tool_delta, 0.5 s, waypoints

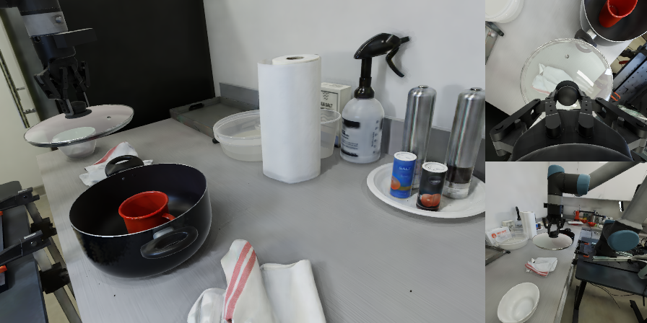R -411 158 719, 0 100 5, -27 4 -96, 42. Camera 387, -4 43 90, 100 10 0

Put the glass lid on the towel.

R464484611495501500460
